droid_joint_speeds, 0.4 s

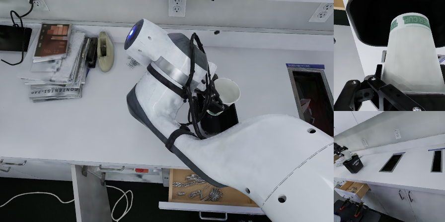R joints 55 30 -23 -80 -26 84 120, 560 230 238, 1 -68 -73, 100 6 -3, 82. Camera 227 397 792, 45 0 -89, 1 -100 0

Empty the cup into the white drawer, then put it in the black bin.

[-0.02, 0.04, 0.02, -0.18, 0.07, 0.25, 0.09, 0.07]
